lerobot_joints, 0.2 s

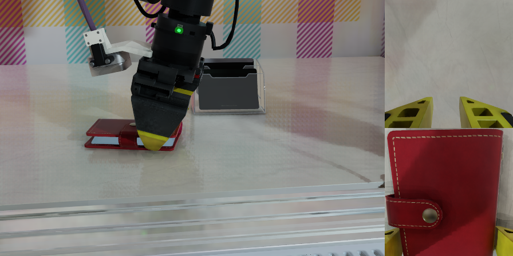R joints 55 111 68 -34 -4 -20, 210 20 13, 6 22 -97, 97 -23 1, 76. L joints -6 54 39 -46 6 97, 231 263 125, 47 -15 -87, -85 20 -49, 23. Camera -373 65 197, 94 -14 -30, -14 -99 0
{"right_j1.pos": 55.5, "right_j2.pos": 111.2, "right_j3.pos": 67.8, "right_j4.pos": -34.2, "right_j5.pos": -4.3, "right_j6.pos": -20.4, "right_grip.pos": 82, "left_j1.pos": -6.2, "left_j2.pos": 53.9, "left_j3.pos": 39.4, "left_j4.pos": -46.2, "left_j5.pos": 5.8, "left_j6.pos": 96.5, "left_grip.pos": 24}

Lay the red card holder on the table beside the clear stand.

{"right_j1.pos": 55.6, "right_j2.pos": 111.0, "right_j3.pos": 68.1, "right_j4.pos": -34.6, "right_j5.pos": -4.3, "right_j6.pos": -20.3, "right_grip.pos": 75, "left_j1.pos": -6.2, "left_j2.pos": 53.9, "left_j3.pos": 39.4, "left_j4.pos": -46.2, "left_j5.pos": 5.8, "left_j6.pos": 96.5, "left_grip.pos": 24}
